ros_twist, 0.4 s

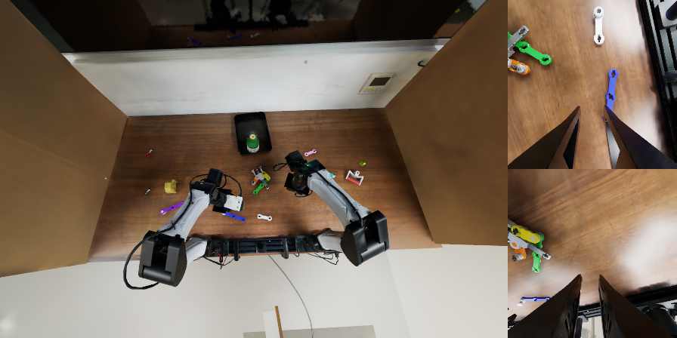R 238 -153 112, 1 0 -100, -41 -91 0, 23. L 179 131 76, -8 -39 -92, -97 24 -1, 32. Camera 28 26 910, 37 0 -93, -4 -100 -1

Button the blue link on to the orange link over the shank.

right_twist: {linear: {x: 0.000, y: 0.000, z: 0.000}, angular: {x: 0.00, y: 0.00, z: 0.00}}
right_gripper: {position: 0.022}
left_twist: {linear: {x: -0.057, y: 0.021, z: -0.020}, angular: {x: -0.10, y: 0.05, z: -0.14}}
left_gripper: {position: 0.033}
